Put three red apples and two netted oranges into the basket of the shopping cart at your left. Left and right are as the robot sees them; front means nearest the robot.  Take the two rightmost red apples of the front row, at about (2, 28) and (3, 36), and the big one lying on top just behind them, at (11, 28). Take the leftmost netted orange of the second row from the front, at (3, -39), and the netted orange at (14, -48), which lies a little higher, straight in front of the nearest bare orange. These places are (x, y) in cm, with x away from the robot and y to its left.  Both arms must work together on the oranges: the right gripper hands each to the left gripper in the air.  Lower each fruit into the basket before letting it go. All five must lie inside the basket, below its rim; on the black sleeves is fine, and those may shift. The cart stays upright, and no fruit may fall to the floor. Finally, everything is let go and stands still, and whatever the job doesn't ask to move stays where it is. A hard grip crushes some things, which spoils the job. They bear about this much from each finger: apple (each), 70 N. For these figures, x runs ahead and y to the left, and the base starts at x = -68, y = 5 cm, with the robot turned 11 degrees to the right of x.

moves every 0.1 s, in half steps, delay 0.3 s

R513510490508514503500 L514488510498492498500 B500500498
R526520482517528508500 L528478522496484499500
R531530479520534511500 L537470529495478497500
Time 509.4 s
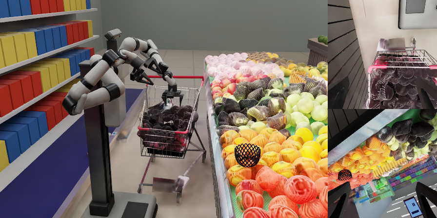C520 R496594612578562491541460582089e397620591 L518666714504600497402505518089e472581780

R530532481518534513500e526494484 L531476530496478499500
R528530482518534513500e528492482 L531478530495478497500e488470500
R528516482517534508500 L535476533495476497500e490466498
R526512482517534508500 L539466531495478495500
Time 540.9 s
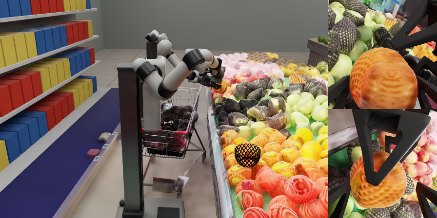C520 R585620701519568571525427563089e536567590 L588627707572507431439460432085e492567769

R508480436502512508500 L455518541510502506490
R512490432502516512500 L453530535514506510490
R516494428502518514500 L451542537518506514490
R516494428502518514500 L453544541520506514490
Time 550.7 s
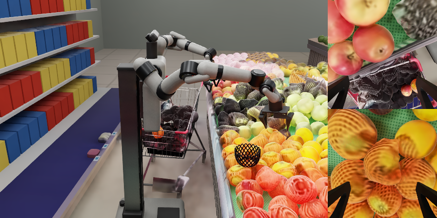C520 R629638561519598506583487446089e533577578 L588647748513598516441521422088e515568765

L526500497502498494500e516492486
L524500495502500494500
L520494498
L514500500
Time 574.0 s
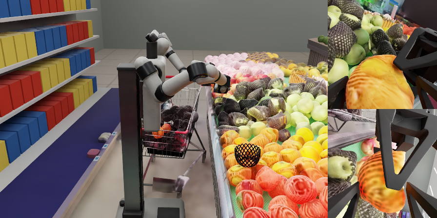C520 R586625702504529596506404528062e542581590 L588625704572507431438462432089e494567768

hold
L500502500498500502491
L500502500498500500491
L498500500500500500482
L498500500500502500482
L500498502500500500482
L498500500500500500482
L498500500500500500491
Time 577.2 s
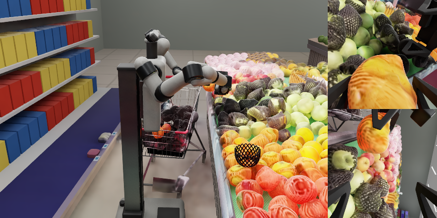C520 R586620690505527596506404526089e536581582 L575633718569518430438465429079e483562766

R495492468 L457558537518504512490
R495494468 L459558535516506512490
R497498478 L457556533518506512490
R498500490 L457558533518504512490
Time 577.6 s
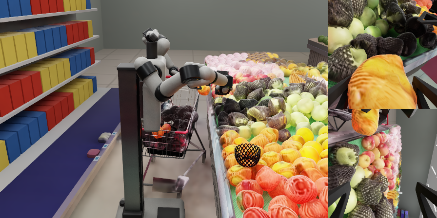C520 R586618684505527596507404526089e532581579 L567643725566531432438470427079e480560765

R496504498 L457560535518504512490
R496504498 L459560535520504512490
R496504498 L459558533520504512490
R498504498 L459558531518504512490
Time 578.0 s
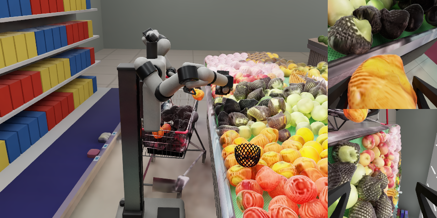C520 R586618682505527596506404526089e531581577 L559654732560544434437474426079e480561765

L459560529518504514490
L457562533520504513490
Re500490502 L457560531520506512490
Re500490502 L457562533518506512490
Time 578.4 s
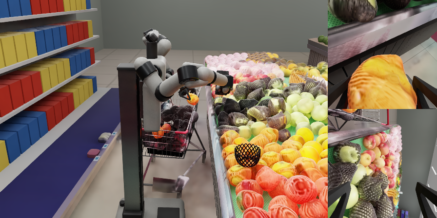C520 R585618682505528596506404527089e530581577 L551665738555557439437480425079e482562766

L459560533518504514490
R498496502 L459560531520504513490
L457560531520504512490
L457560531518506512490
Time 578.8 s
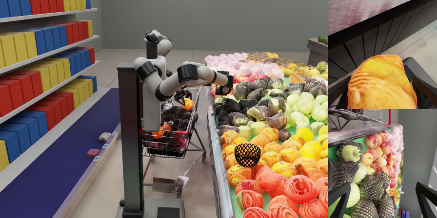C520 R586619681505529596506404529089e530580577 L544676745548569445436486425079e485564767

L455560531518506514490
L455560531520506513490
L455560531520504512490
L455560531518504512490
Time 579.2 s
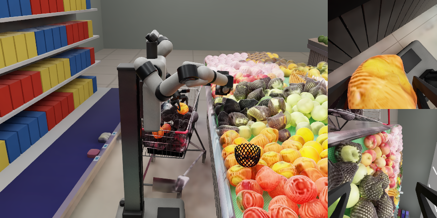C520 R585618681505528596506404528089e530580577 L536687751541578454434491426079e489568768

L457562529518506512490
L457562529518506512490
L461566525518504512490
L463568523518504512490
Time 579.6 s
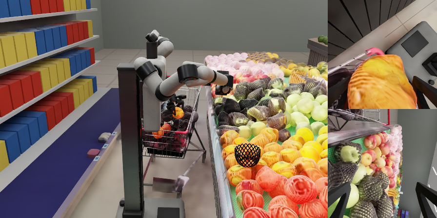C520 R585618681505528596506404528089e530580577 L528699758534587463432496427079e494573770

L465570521516506512490
L470572517516506512490
L476572517516506510490
L482574508514506508490
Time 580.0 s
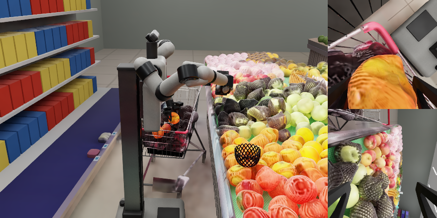C520 R585618681505528596506404528089e530580577 L521711763527593473431499428079e500582771

L484568506512504508490
L486558504510502508490
L490546502508502506490
L494538506508500504490
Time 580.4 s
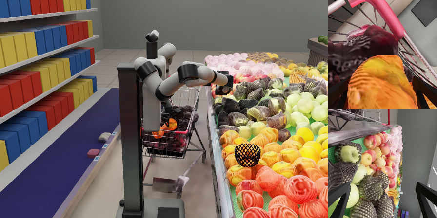C520 R585618681505528596506404528089e531580577 L518725766521596482428503431079e505593770

L494524504506500504490
L494520504506500504490
L496518506
L496520508
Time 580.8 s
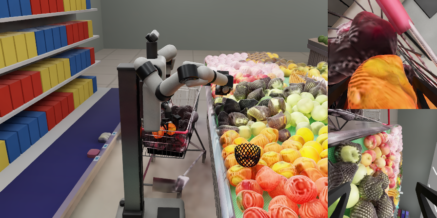C520 R585618681505528596506404528089e531580577 L517732766518597485427503432079e508600769

L496516504504500502490
L496514504
L498514504e492512502
L496514506506500502490e492512502
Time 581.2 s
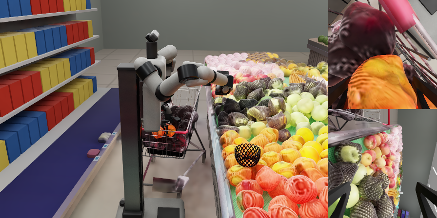C520 R585618681505528596506404528089e531580577 L516735766517598487426504432079e509603769

L488510510506500504490
L482506504
L490504502
L494502502
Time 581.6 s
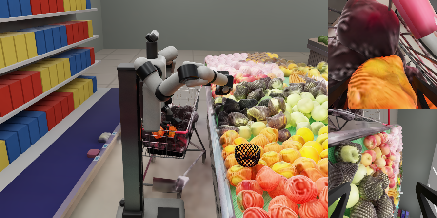C520 R585618681505528596506404528089e531580577 L517738767517598490427505432079e508605769

L494502504
L494502504
L494500502
hold
hold
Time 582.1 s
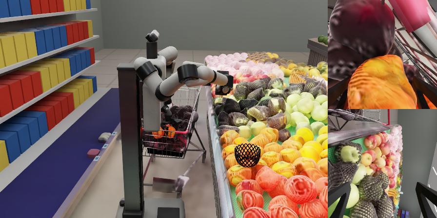C520 R585618681505528596506404528089e531580577 L516738767516598489427505432079e508606769

hold
hold
L500500500500500500514
L500500500500500500511
L500500500500500500509
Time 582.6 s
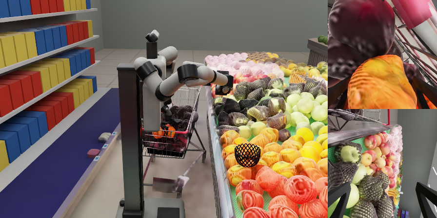C520 R585618681505528596506404528089e531580577 L516738768516598490427505432079e508606769

hold
hold
hold
L504466500
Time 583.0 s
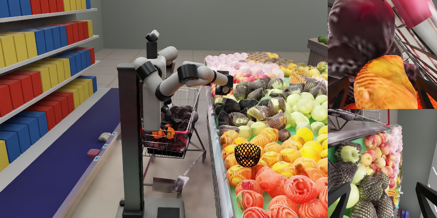C520 R585618681505528596506404528089e531580577 L516738768516598490427505432088e508605769

L506430500
L520394504
L534380511
L546378511504498496500
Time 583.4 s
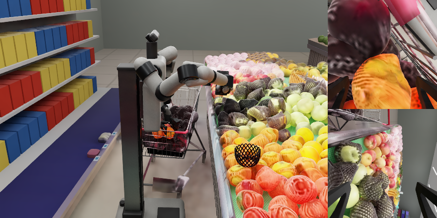C520 R585618681505528596506404528089e531580577 L514735767515598490427504432088e507602769

L554380509506496498500
L568386504506496498500
L578392504506496496500
L582398504508494496500
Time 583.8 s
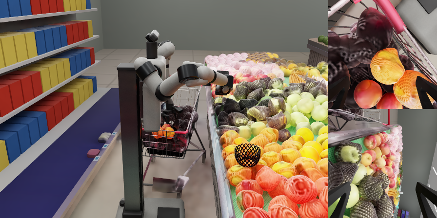C520 R585618681505528596506404528089e531580577 L520710767514599492428505431088e498579770

L588400502508494496500
L590400498506494496500
L586400496506492498500
L584402496506492498500
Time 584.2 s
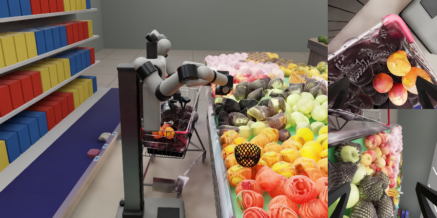C520 R585618681505528596506404528089e531580577 L535691767515599498429509430088e489566768

L584402494506494498500
L586408492506494500500
L590412486506494500500
L598418484506494498500
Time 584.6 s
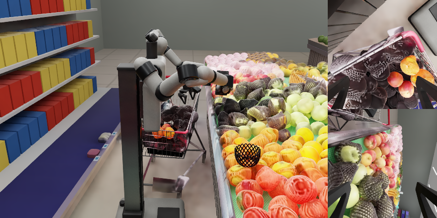C520 R585618681505528596506404528089e531580577 L551672768515599505434514427088e486562766

L600424486508492500500
L588444490508492500500
L576460484506494500500
L562472486504494502500
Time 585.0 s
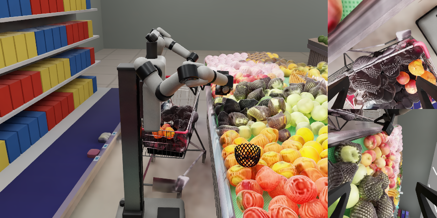C520 R585618681505528596506404528089e531580577 L569655767515598512438519424088e493561766

L568468490506494500500
L566472488506496500500
L556480487504496500500e552518493
L546484487e540516495
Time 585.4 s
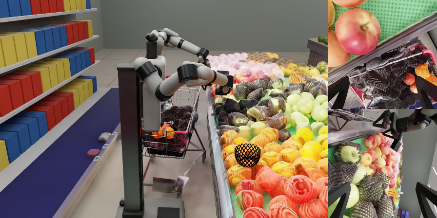C520 R585618681505528596506404528089e531580577 L584647766515597519442524422088e505563765

L532498495502498502500
L518514500500496504500
L518516500
L516514500500498500500
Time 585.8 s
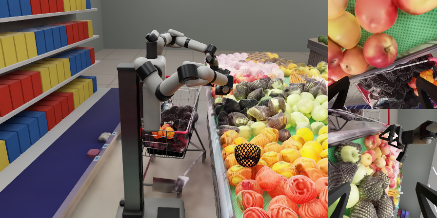C520 R585618681505528596506404528089e531580577 L593643765515596522444527422088e513565764

L508514502
L508512498
L504512500
L504512502
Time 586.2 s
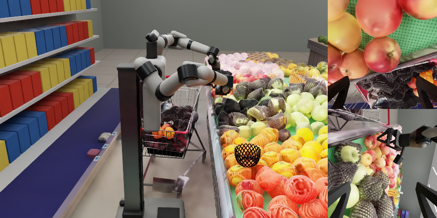C520 R585618681505528596506404528089e531580577 L596646765514596522445526421088e516567763

L506514500e508498494
L506512500e508498492
L504510496
L510496494
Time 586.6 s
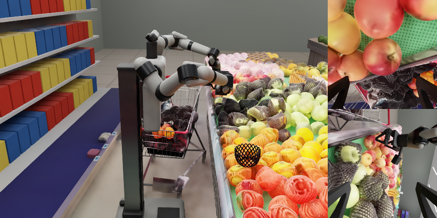C520 R585618681505528596506404528089e531580577 L596648767514596523445527421088e517568763

L508496494
L506496496
L506496496
L506496494
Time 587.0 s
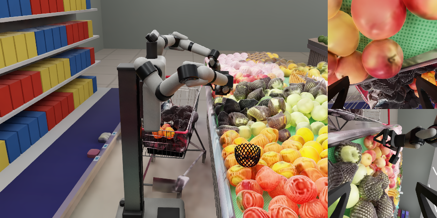C520 R585618681505528596506404528089e531580577 L596650767513596524445527421088e518568763

L506496494
L504498494
hold
hold
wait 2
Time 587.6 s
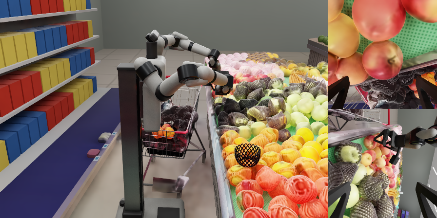C520 R585618681505528596506404528089e531580577 L596650766513596523445526421088e518568762

L504522506
L508538512
L504548514
L498546510
L500536508
L502528508
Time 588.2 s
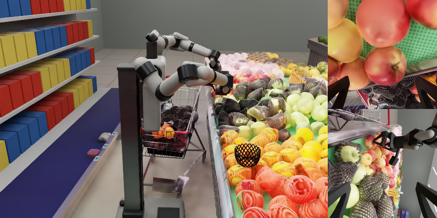C520 R585618681505528596506404528089e531580577 L598654767515597522445526421088e520570762

L502524508
L500520508
L498514506
L498512506
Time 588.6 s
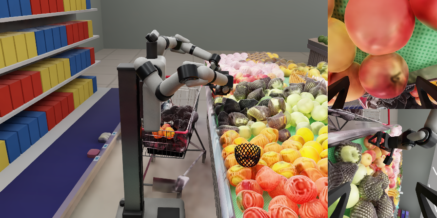C520 R585618681505528596506404528089e531580577 L599659768514597522445526420088e521572762

L500514506
L498518508
L498520506
L498514506
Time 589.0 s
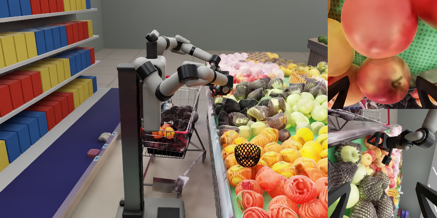C520 R585618681505528596506404528089e531580577 L599660769514597522445526420088e522573762

L498508504
L498504504
L498504504
L498504504
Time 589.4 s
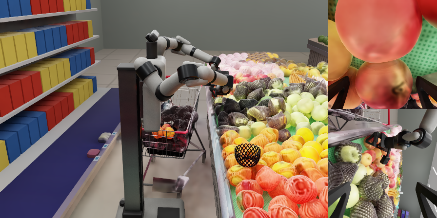C520 R585618681505528596506404528089e531580577 L599662769514597522445526420088e522574763

L498504502
hold
hold
hold
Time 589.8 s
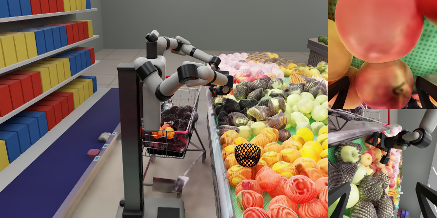C520 R585618681505528596506404528089e531580577 L599663769514597522445526421088e522574763

hold
L500500502500500500491
L502500504500500500491
L502500504500500502482
L502498508502500500482
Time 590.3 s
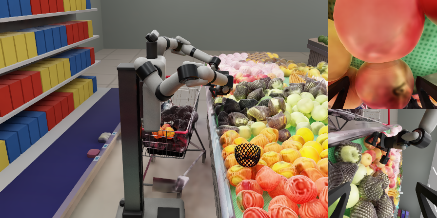C520 R585618681505528596506404528089e531580577 L599663769514596522445526421086e523575762

L502488510502500500482
L500480510502500500482
L500468508502500500491
L500458506502498498491
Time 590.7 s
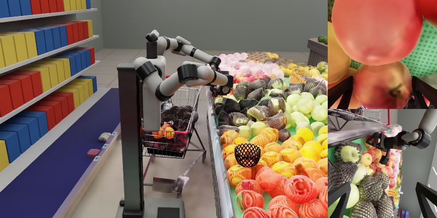C520 R585618681505528596506404528089e531580577 L599663769513597521444525421077e523574762

L484422508502498498491
L466394511
L474416511
L492462512
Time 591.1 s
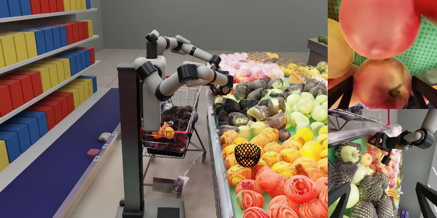C520 R585618681505528596506404528089e531580577 L598658769513597522443525421076e521571762

L498494500
hold
hold
hold
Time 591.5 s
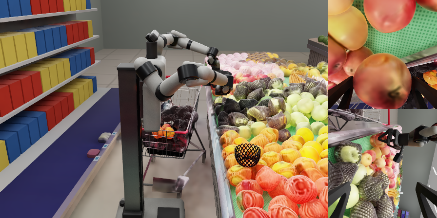C520 R585618681505528596506404528089e531580577 L595647770514596522445526421075e515566763

hold
L472500515502504502490
L447498529502508504490
L437492538502508504490
L443484541502508502490
L445484535502510502490
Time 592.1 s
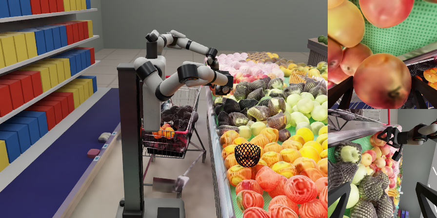C520 R585618681505528596506404528089e531580577 L589649772511597522441524423075e512564764

L439490536502510502490
L439494538502508502490
L439498538502508502490
L439506534502510504490
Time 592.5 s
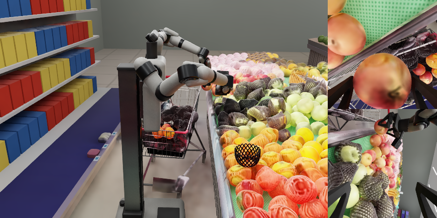C520 R585618681505528596506404528089e531580577 L577648779509597523436523427075e500561765

L439512532502510504490
L441518529502510502490
L443522527502508502490
L445528525502508502490
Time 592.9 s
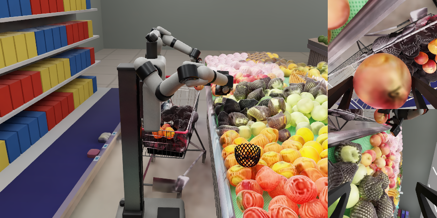C520 R585618681505528596506404528089e531580577 L564651786507597524430522432075e488559765

L447534523502508502490
L447540523502508502490
L445546521502508504490
L444548519502508504490
